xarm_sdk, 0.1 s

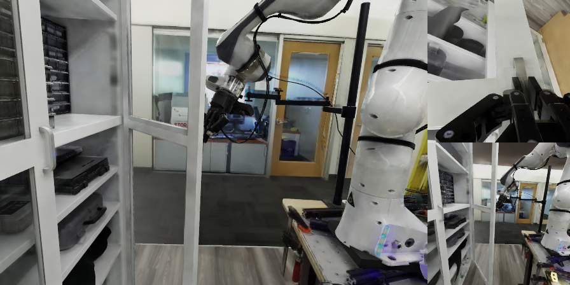R 442 -201 204, 40 36 -85, -63 77 3, 14. Camera 383 568 346, 3 -98 -20, -100 -4 5
arm.set_servo_cartesian([442.3, -200.6, 204.1, 178.2, 32.3, -141.7])
arm.set_gripper_position(134)

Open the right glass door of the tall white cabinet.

arm.set_servo_cartesian([442.6, -204.8, 204.2, 180.1, 31.8, -141.2])
arm.set_gripper_position(513)
